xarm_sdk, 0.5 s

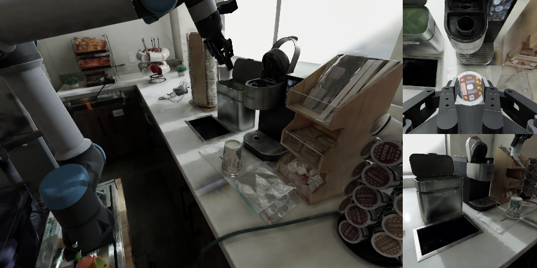R 550 48 392, 42 2 -91, 4 -100 0, 33. Camera 203 -540 520, 33 80 -50, 91 -42 -8
arm.set_servo_cartesian([550.1, 48.2, 391.6, -180.0, -24.7, 2.3])
arm.set_gripper_position(335)

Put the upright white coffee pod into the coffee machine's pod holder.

arm.set_servo_cartesian([678.7, 58.1, 369.6, -179.9, -24.7, 2.3])
arm.set_gripper_position(1)
